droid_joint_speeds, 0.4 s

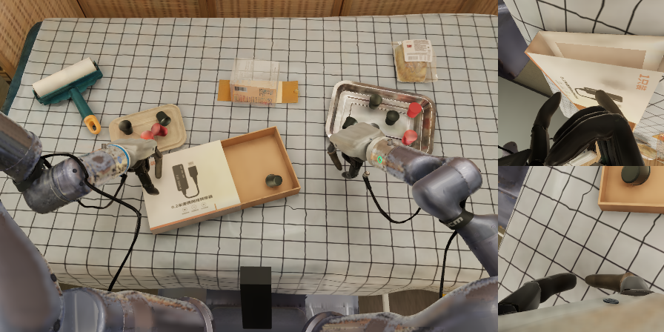R joints 11 -110 75 -106 -146 -53 5, 352 -165 68, -35 15 -92, 85 46 -25, 9, tips 0 99 107, -15 112 137, -25 79 102, -36 79 79, -53 78 71. L joints -70 -64 13 -119 7 50 28, 300 231 74, -24 -69 -69, 92 7 -39, 42, tips 37 87 121, 61 121 134, 54 77 86, 61 79 67, 72 81 52. Camera -3 -1 860, 41 4 -91, 7 -100 -2

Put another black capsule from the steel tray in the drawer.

[0.36, -0.07, -0.02, 0.66, 0.02, 0.01, 0.16, 0.91, 0.000, 0.000, 0.000, 0.000, 0.000, 0.000, 0.000, 0.000, 0.000, 0.000, 0.000, 0.000, 0.000, 0.000, 0.000, 0.91, -0.25, -0.57, 0.52, 1.98, -0.43, -0.75, 0.57, 0.000, 0.000, 0.000, 0.000, 0.000, 0.000, 0.000, 0.000, 0.000, 0.000, 0.000, 0.000, 0.000, 0.000, 0.000]
